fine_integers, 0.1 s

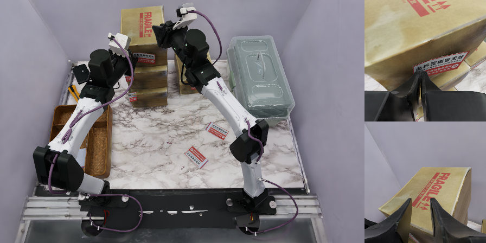R 501 80 451, 80 56 22, 60 -76 -24, 26. L 467 183 330, 93 -35 -13, -35 -93 1, 0. Camera -133 -19 982, 46 1 -89, 4 -100 1
50075,8045,45077,-16078,-2981,-18581,2584,46744,18325,32981,21625,-3862,18863,0

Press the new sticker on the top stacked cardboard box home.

52396,9627,42631,-16346,-6364,-18902,2625,46736,18325,32959,21653,-3855,18841,0
